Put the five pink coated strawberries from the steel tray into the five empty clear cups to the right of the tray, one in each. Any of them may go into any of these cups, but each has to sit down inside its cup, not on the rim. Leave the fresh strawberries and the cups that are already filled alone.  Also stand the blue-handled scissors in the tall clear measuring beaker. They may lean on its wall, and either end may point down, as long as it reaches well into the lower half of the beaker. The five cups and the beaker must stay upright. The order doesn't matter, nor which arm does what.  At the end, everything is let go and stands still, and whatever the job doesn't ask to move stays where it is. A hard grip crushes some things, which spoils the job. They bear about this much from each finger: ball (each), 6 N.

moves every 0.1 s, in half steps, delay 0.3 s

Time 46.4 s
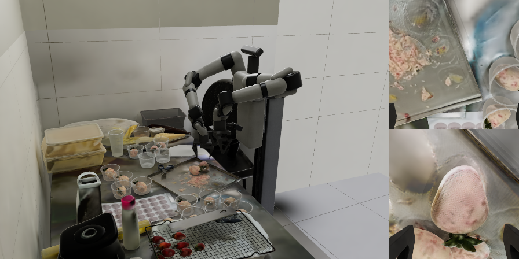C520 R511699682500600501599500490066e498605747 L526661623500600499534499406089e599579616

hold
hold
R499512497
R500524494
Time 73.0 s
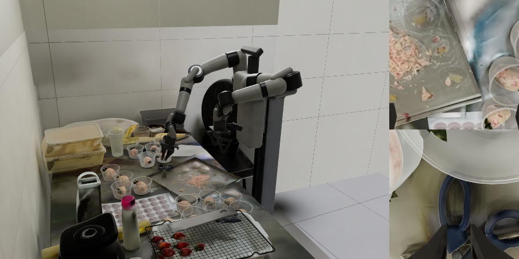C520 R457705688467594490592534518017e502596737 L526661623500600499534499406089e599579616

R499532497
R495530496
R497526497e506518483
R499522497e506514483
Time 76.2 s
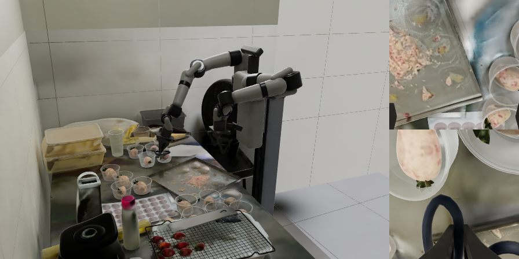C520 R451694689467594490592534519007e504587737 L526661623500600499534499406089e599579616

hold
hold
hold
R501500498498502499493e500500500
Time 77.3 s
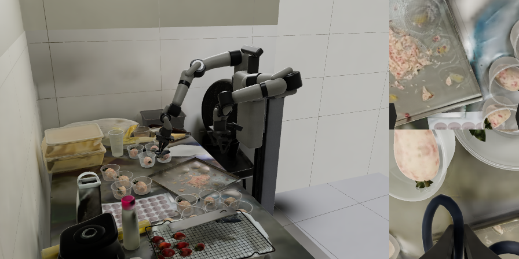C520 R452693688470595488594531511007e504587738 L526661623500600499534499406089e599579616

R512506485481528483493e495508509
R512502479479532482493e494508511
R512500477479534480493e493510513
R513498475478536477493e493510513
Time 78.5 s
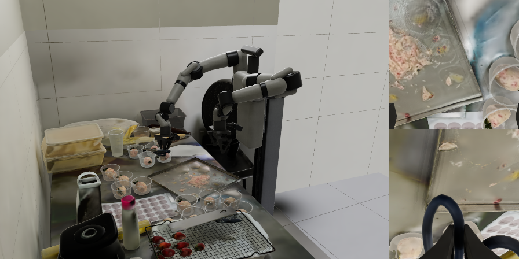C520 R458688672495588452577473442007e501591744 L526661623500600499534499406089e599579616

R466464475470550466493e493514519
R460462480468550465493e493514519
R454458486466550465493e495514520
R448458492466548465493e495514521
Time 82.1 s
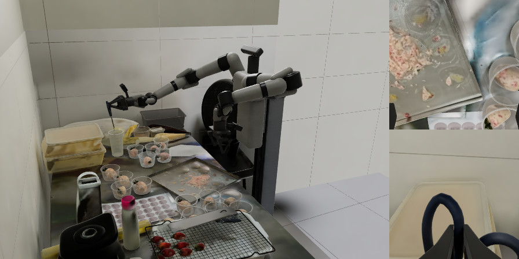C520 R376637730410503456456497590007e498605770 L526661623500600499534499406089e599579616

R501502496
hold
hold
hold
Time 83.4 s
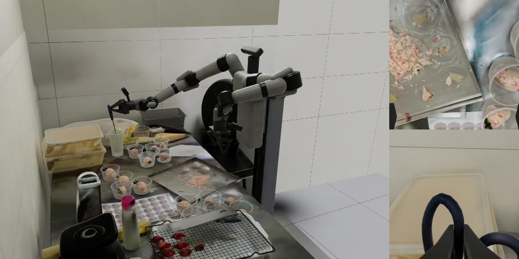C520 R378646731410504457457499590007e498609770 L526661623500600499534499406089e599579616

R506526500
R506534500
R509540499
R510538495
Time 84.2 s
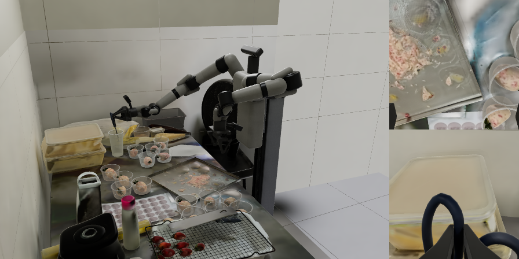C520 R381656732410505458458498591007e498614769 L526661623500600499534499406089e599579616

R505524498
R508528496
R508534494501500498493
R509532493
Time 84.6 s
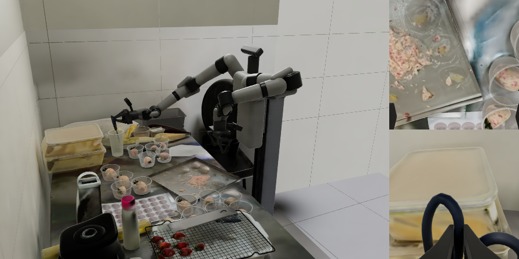C520 R381660733409505459459498591007e498617768 L526661623500600499534499406089e599579616

R508530494503500499493
R509530493
R506522494
R503518492
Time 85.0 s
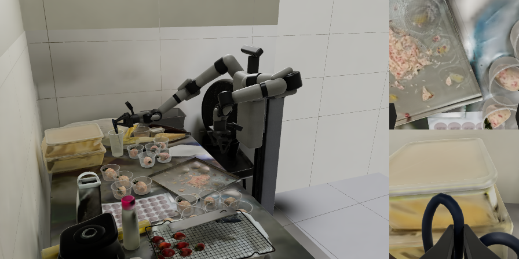C520 R383667733409507460460498591007e499620765 L526661623500600499534499406089e599579616

R500516494
R503512492500498500514
R504508489500498500511
R503502491500498500509
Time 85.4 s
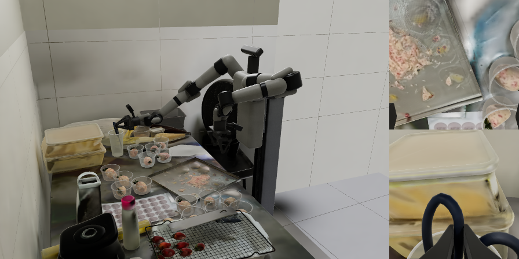C520 R383670733409507460460498592007e499622764 L526661623500600499534499406089e599579616

R501502492
R502502494
R502502494
R501510496507500486500
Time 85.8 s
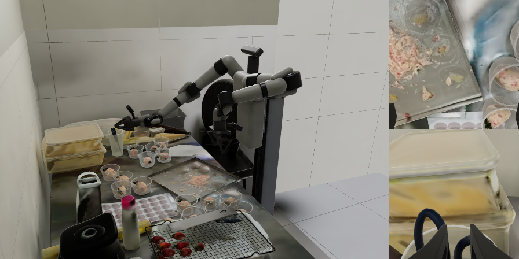C520 R383670733409506460459498591016e499623763 L526661623500600499534499406089e599579616

R502514501512502472500
R501504504515502469500
R495496515516502472500
R497500514514502471500
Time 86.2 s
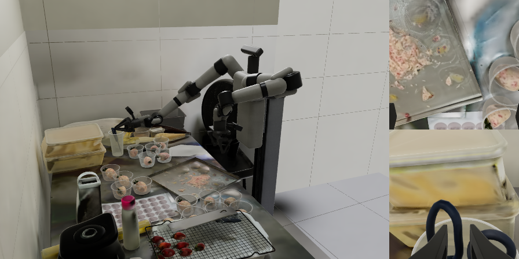C520 R385675730411518459458499591016e498620764 L526661623500600499534499406089e599579616

R499506508515502469500
R511498506509500482500
R519492511
R522496516
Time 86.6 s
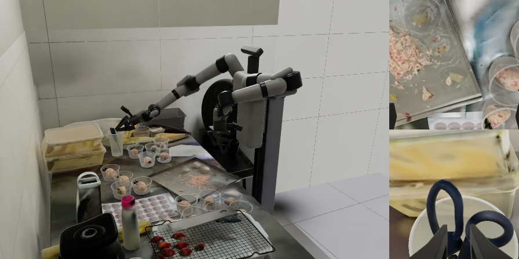C520 R385677733417542463459499591017e498613767 L526661623500600499534499406089e599579616

R520496528
R519486526
R521486518
R515480518
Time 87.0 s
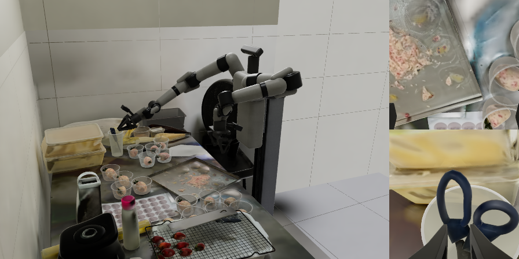C520 R389676733419544463458499591017e499609772 L526661623500600499534499406089e599579616

R512482519
R513486517
R509490512
R514464514
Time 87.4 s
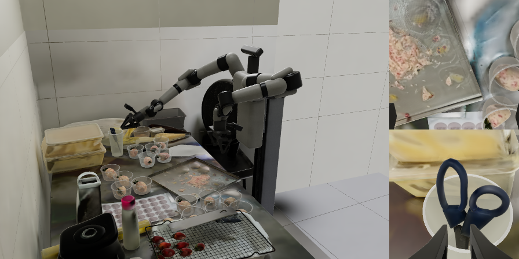C520 R393673735419544462458499591017e501606778 L526661623500600499534499406089e599579616

R526436518
R514444520
R497472520503504503500
R500500513
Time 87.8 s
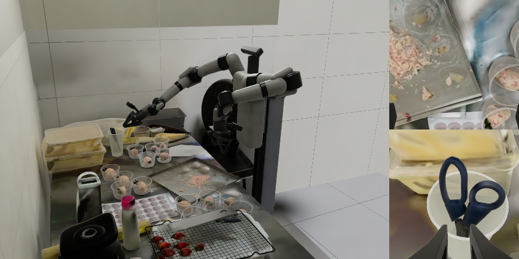C520 R397668735419545462457500590017e502603781 L526661623500600499534499406089e599579616

R504508508
R502508507
R501508509
R502506505
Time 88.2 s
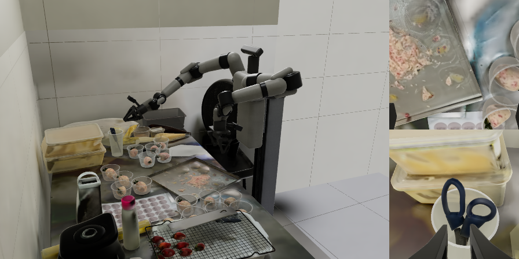C520 R396663736418543462458499591017e504598784 L526661623500600499534499406089e599579616

R501504504
hold
hold
hold
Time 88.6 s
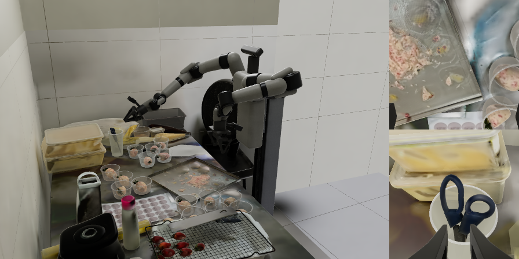C520 R397664737418543463458498591017e504599784 L526661623500600499534499406089e599579616

hold
hold
hold
hold
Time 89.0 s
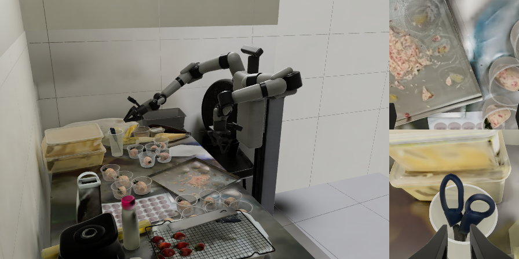C520 R397664737418543463458498591017e504599784 L526661623500600499534499406089e599579616

hold
hold
hold
hold
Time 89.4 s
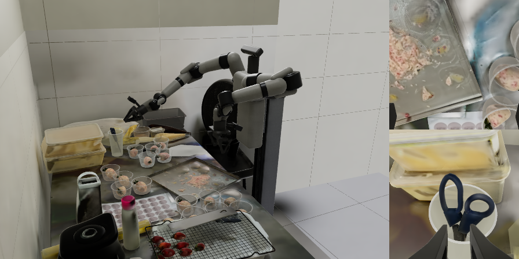C520 R397664737418544463458498591017e504599784 L526661623500600499534499406089e599579616

hold
hold
hold
hold
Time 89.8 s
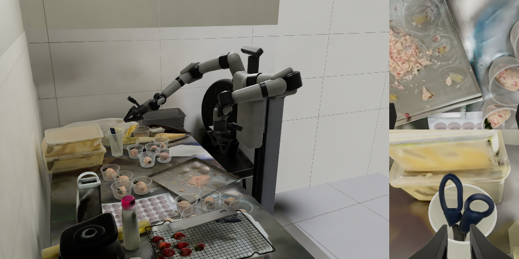C520 R397664737418544463458498591017e504599784 L526661623500600499534499406089e599579616

done
